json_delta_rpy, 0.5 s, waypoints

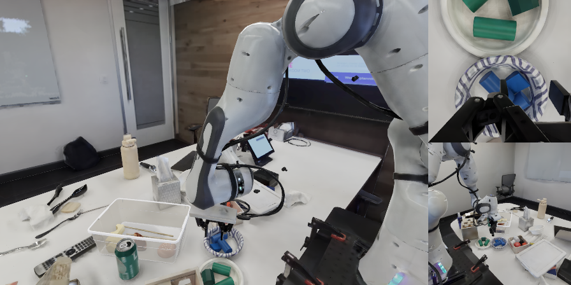R 462 104 100, 1 -1 -100, 86 51 1, 51. Camera 79 545 657, 63 -70 -35, -74 -68 3

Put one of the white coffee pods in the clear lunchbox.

{"arm": {"position": {"x": 81.1, "y": -115.3, "z": 25.0}, "rotation": {"roll": 0.2, "pitch": 1.0, "yaw": -40.2}, "grip": 0.63}}
